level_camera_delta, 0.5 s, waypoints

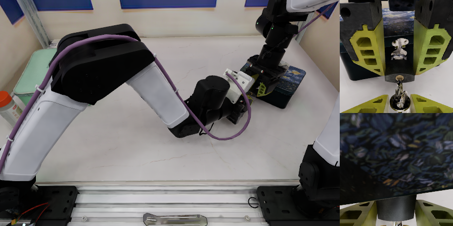R 249 417 466, -14 98 -12, 61 -1 -79, 31. L 212 419 438, 78 22 58, 60 -1 -80, 16. Camera 477, -2 74 67, 100 3 0

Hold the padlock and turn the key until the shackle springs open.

R500500501501500500469 L504503503500501501484
